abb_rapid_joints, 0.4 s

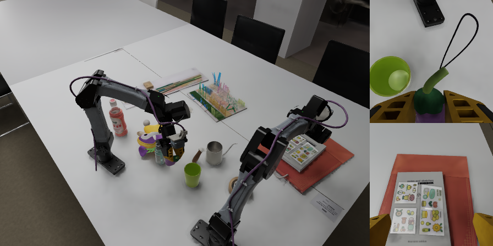R joints -8 117 105 -30 5 5, 563 -401 213, 72 -18 -66, -26 -97 -1, 83. L joints -54 89 67 -47 40 46, 116 -22 169, -35 -60 -72, -92 35 16, 23. Camera -357 -445 956, 57 45 -69, 62 -78 0
T_ROB_R: MoveAbsJ [-7.9,117.1,105.0,-29.7,4.9,5.4], vmax, fine, tool0;
T_ROB_R: g_MoveTo 83.3;
T_ROB_L: MoveAbsJ [-53.6,88.8,66.7,-47.1,39.6,46.4], vmax, fine, tool0;
T_ROB_L: g_MoveTo 23.4;

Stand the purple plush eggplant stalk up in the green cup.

T_ROB_R: MoveAbsJ [-7.6,114.0,99.9,-32.8,4.8,5.1], vmax, fine, tool0;
T_ROB_R: g_MoveTo 83.0;
T_ROB_L: MoveAbsJ [-46.9,90.1,64.2,-30.5,56.2,47.6], vmax, fine, tool0;
T_ROB_L: g_MoveTo 12.3;
